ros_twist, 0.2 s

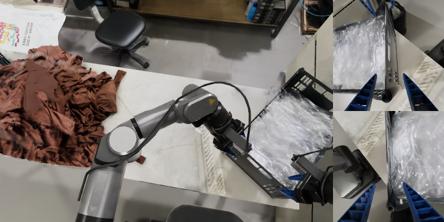R 277 -345 187, 10 35 -93, 79 -59 -13, 55. L 382 -180 176, -27 -67 -69, -77 58 -26, 52. Camera 133 47 988, 40 7 -92, 17 -99 0

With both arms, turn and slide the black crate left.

right_twist: {linear: {x: 0.003, y: 0.001, z: -0.007}, angular: {x: 0.00, y: -0.01, z: 0.00}}
right_gripper: {position: 0.055}
left_twist: {linear: {x: -0.001, y: -0.005, z: -0.007}, angular: {x: 0.00, y: 0.00, z: 0.00}}
left_gripper: {position: 0.052}
